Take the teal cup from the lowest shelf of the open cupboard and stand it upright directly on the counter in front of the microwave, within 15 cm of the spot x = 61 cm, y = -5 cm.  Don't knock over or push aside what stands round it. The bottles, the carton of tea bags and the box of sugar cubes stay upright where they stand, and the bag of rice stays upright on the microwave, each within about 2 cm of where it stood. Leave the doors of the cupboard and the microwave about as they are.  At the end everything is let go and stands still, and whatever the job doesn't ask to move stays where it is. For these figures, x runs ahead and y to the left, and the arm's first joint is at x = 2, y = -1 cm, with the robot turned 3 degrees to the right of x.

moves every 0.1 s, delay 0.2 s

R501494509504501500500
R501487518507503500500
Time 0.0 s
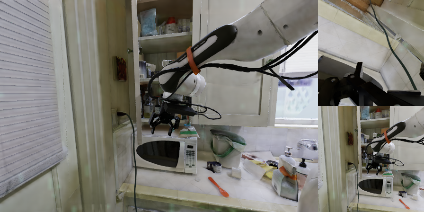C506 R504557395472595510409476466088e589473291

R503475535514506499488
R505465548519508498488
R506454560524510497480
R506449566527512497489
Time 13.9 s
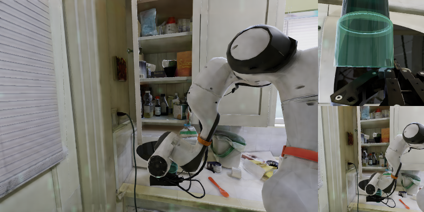C506 R510604427510544589400505508006e571484336

R491503500500498505494
R492503500500498504494
R495503500499499503494
R497503500
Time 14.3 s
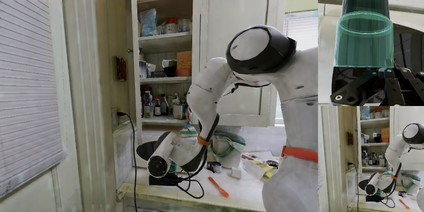C506 R509604427508543590400503508006e571484336

R498502500
hold
hold
hold
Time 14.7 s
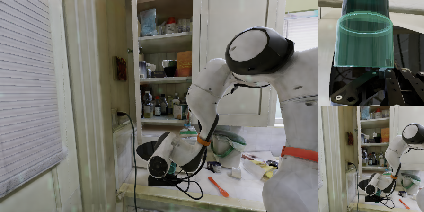C506 R508605427507544590400500507006e571484337

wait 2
R501502500500500499494
R501504500500500498494
R501507500
R500508500
R500509500
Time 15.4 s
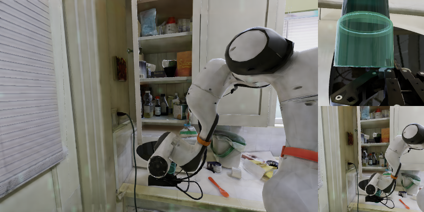C506 R508605427506544589400500507006e571484337

R500509501
R501509501
R502511501
R500500500500500500494
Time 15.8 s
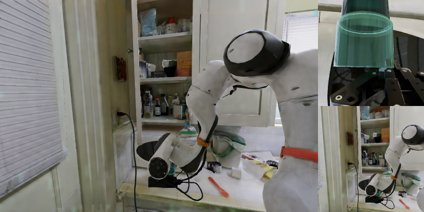C506 R507607427506544589400501506006e571485338

hold
hold
hold
R501500500500500500522
R501500500500500500522
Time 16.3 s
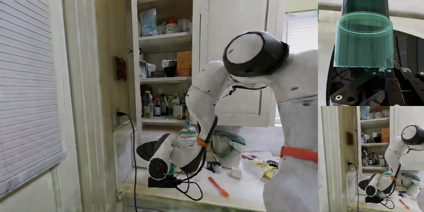C506 R507607427505544590400501505006e570485338

R501500500500500500521
R501500500500500500513
hold
hold
